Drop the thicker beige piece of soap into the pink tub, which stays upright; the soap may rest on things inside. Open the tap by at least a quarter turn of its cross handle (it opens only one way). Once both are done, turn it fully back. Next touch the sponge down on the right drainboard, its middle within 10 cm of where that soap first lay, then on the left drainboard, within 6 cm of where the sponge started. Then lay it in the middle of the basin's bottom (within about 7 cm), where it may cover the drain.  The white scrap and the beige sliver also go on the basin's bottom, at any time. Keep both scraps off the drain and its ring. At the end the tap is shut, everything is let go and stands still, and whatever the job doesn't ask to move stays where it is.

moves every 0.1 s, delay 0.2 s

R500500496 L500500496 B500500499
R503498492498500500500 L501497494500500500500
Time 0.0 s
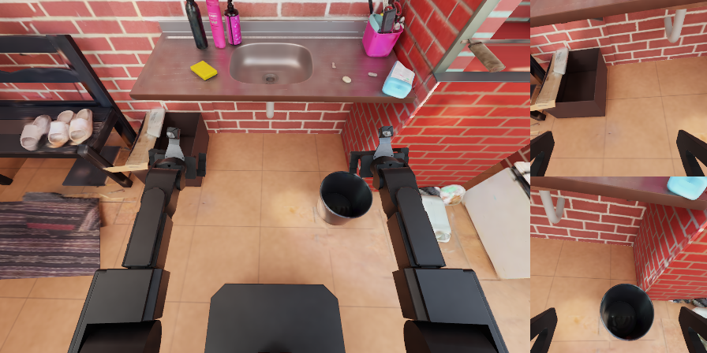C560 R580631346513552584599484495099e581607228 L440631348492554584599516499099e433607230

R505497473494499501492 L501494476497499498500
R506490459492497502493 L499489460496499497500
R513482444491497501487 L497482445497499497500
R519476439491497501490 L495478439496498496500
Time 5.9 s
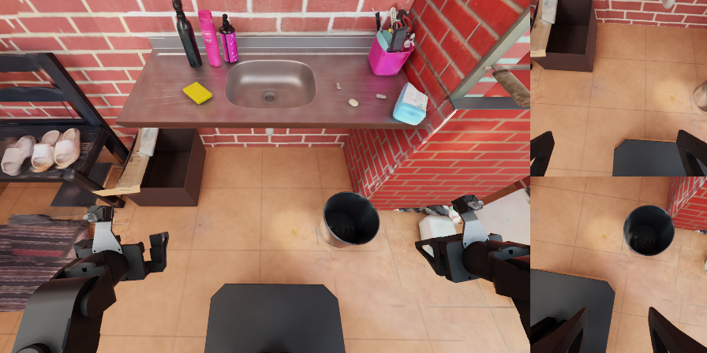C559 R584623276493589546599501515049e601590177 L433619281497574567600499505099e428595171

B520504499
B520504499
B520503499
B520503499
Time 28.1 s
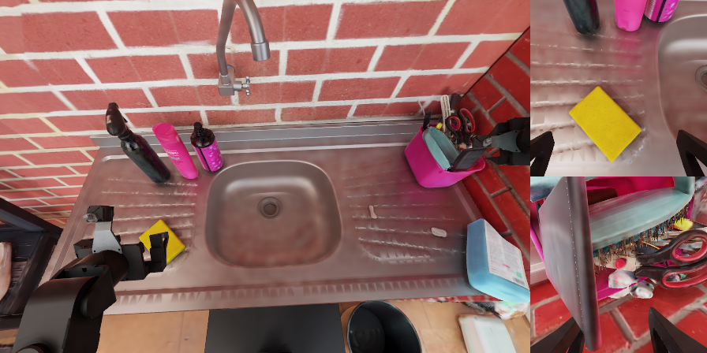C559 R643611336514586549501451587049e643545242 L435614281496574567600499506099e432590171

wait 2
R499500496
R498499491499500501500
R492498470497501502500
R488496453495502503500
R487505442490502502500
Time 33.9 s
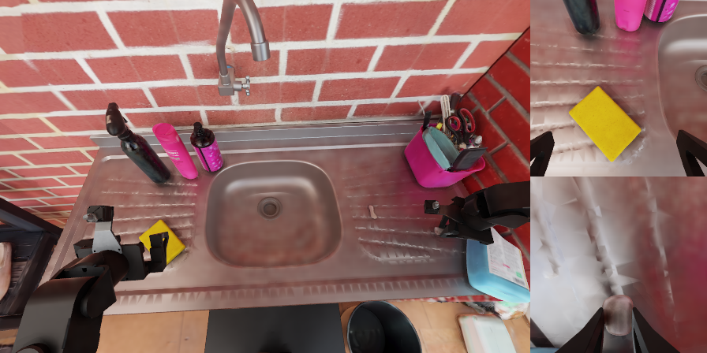C559 R619645291496600497531504595022e640558233 L435614281496574567600499506099e432590171

R504496502
R501498501
hold
R496499502501501500490
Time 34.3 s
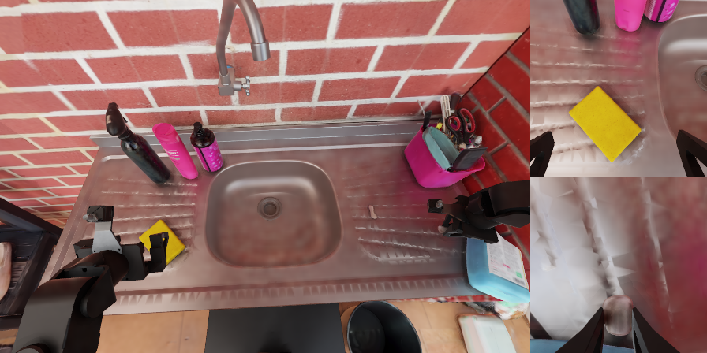C559 R620643292497600497531503595022e641557233 L435614281496574567600499506099e432590171

R492500502501502500490
R472500503500505501490
R454501505499508501490
R432502509501508502490
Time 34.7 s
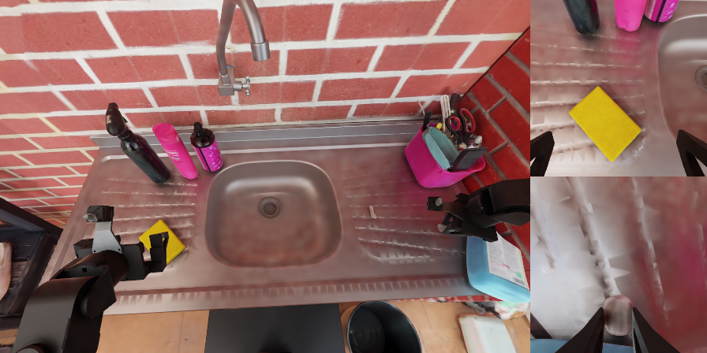C559 R619641293500600497537502593022e640559233 L435614281496574567600499506099e432590171

R417503510501509504490
R413501508501508505490
R416500509501509504490
R416499510501510504490
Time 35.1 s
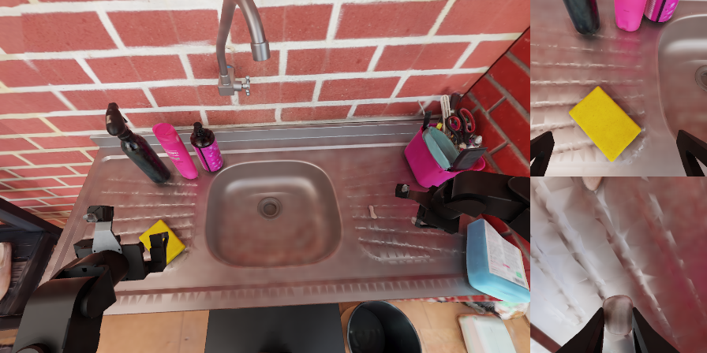C559 R595641298502600498552501585022e632570236 L435614281496574567600499506099e432590171

R415497512502509504490e463533528
R417496514502509503490e462528534
R423494513502507500490
R419501512502510502490
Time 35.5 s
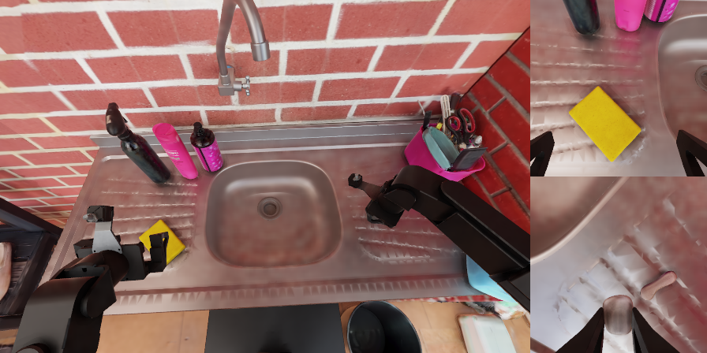C559 R567640301501600498568501573022e619583244 L435614281496574567600499506099e432590171

R421505510502509501490e456508554
R438529508501505500490e457511538
R455551506500500499490
R483568499497502497490
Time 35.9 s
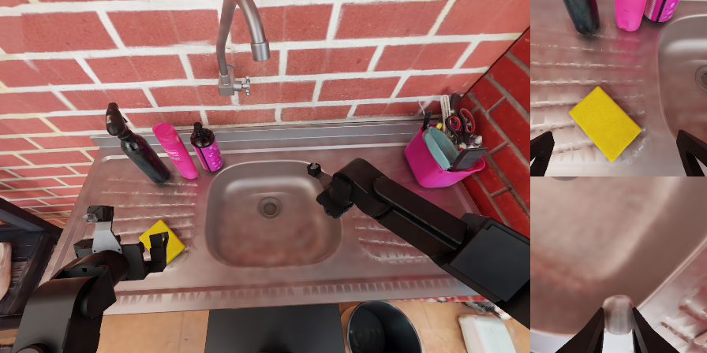C559 R538642307497600502578501563022e605588259 L435614281496574567600499506099e432590171

R496572495497501497490
R503561494497501497490
R501549493497501497490
R496535495
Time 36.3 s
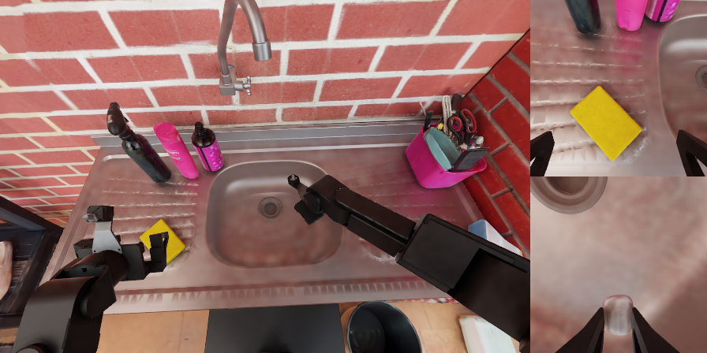C559 R534665308498600501580501560022e595593262 L435614281496574567600499506099e432590171

R495528495498499498490e484504505
R495519495e488503505
R494512496
R491505499499499500514
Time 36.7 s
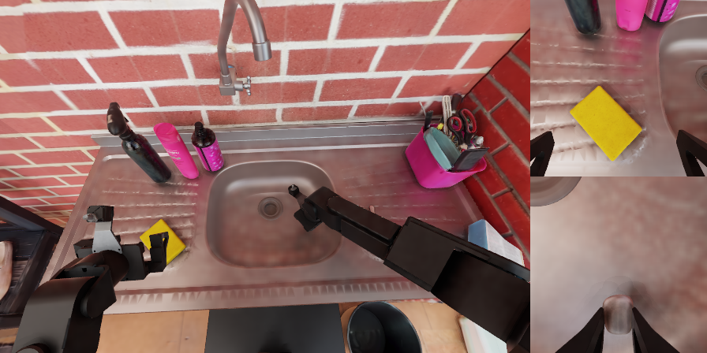C559 R536676307500600500580500560021e592594263 L435614281496574567600499506099e432590171

R490503499499499501514
R490502500500499501511
R491502501
R492501500
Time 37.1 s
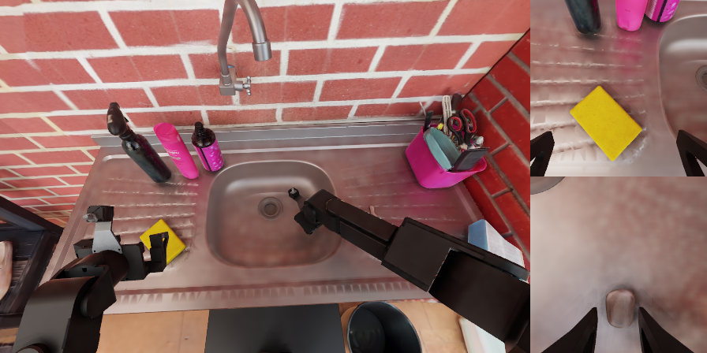C559 R536677307500600500580500560034e591595263 L435614281496574567600499506099e432590171

R491501500
R493500501
R497501502
hold
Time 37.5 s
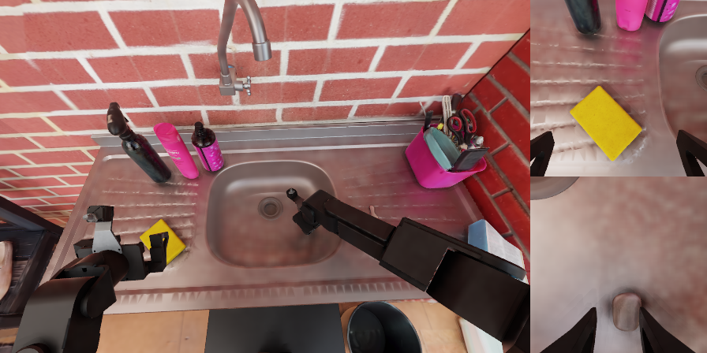C559 R533677306499600499579501561034e590595263 L435614281496574567600499506099e432590171

hold
hold
hold
hold
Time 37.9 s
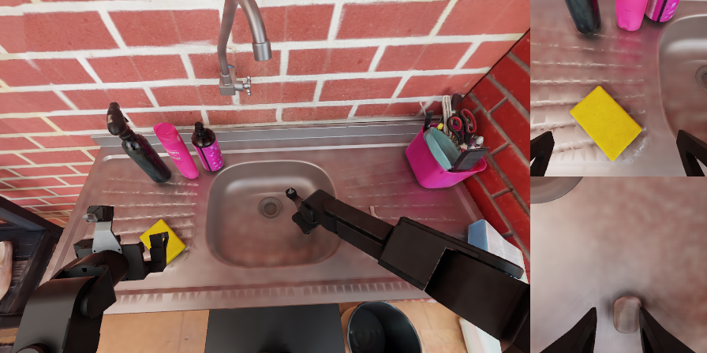C559 R533677307499600499579501561034e590595263 L435614281496574567600499506099e432590171

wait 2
R500496500
R500493500
R499475500500503500500
R500459501501506501500
R498442503503507503500
R508435503502509501500
R515433504503509502500
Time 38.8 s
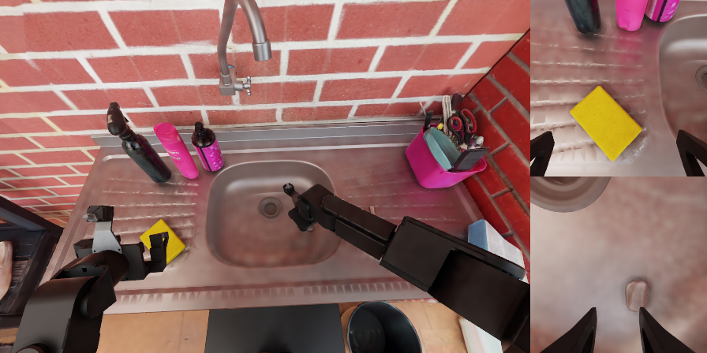C559 R531664306500600497584501554034e592594263 L435614281496574567600499506099e432590171

R521434504504510502500
R545451507504514500500e545473500
R561467507504517500500e551469493
R574486503502516498500
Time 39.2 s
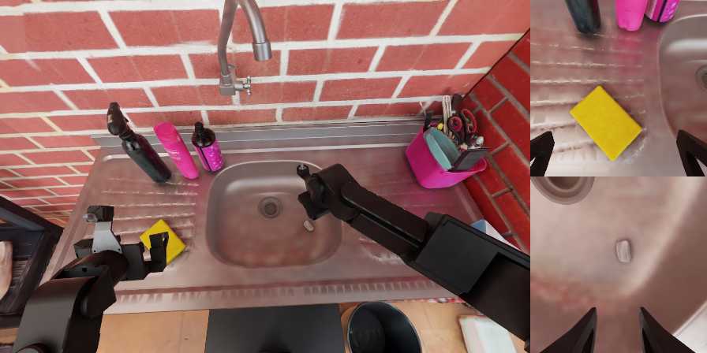C559 R538641306498600498592503539034e603589261 L435614281496574567600499506099e432590171

R572496499501515499500
R566504495499515499500
R561507495499514499500e534475481
R547511499500511499500e525478491
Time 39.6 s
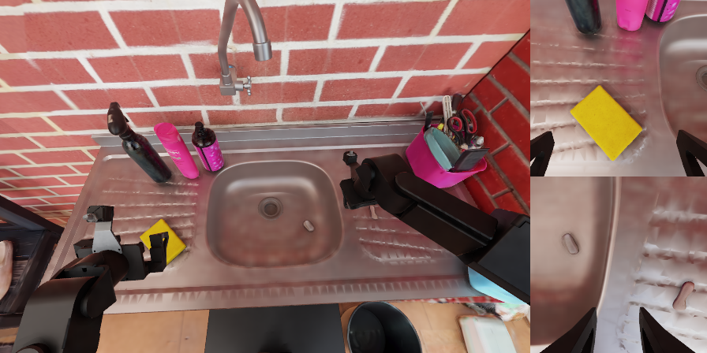C559 R564638308499600500598501517034e618579256 L435614281496574567600499506099e432590171

R541515499499507496500
R522512498498504498500
R514507497499503498500
R510504496
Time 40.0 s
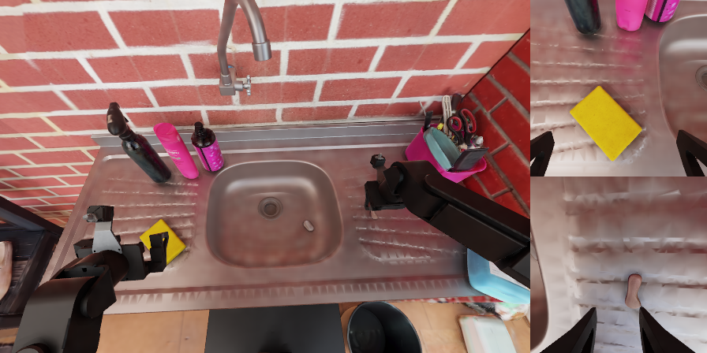C559 R576643308498600500600502507034e624575252 L435614281496574567600499506099e432590171

R509503495e506493500
R508502496e506493501
R511500497
R511497501
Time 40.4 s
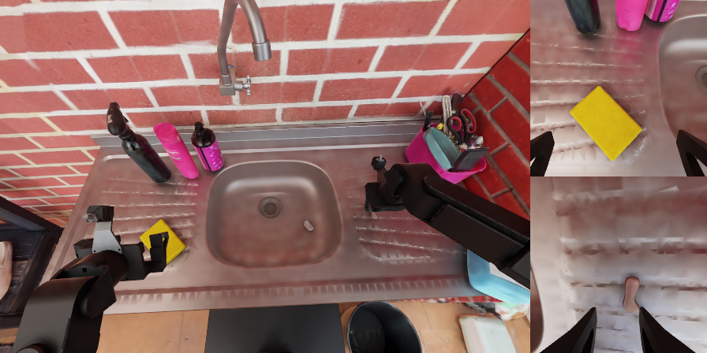C559 R576644307498600500600502506034e625575252 L435614281496574567600499506099e432590171

R511498500
R508499500
R503499500
hold
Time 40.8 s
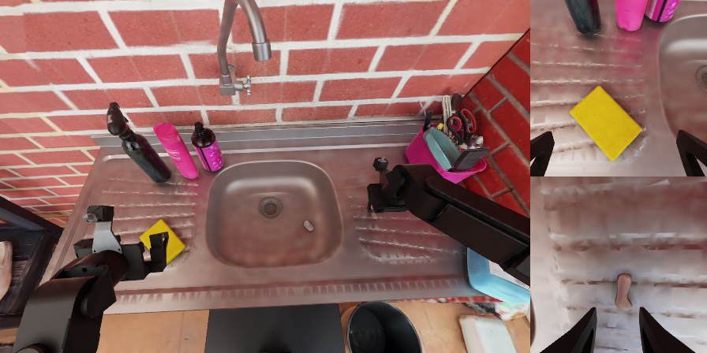C559 R578644307499600500600501506034e626573252 L435614281496574567600499506099e432590171

hold
hold
hold
hold
hold
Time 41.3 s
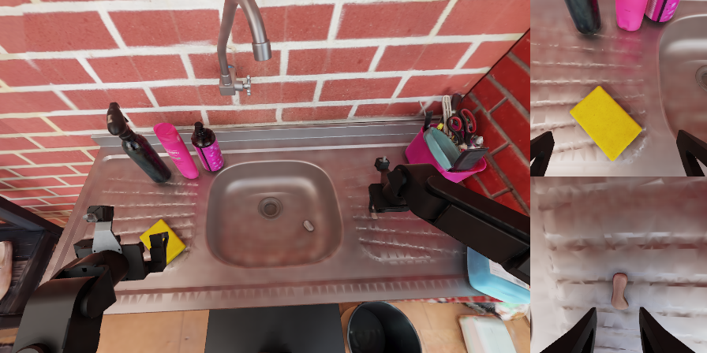C559 R578644307500600500600500505034e626573252 L435614281496574567600499506099e432590171

R502505500499500501500
R503510501497500501500
R504514501
R501515502
R497513500e497501506
R494512498e497501506
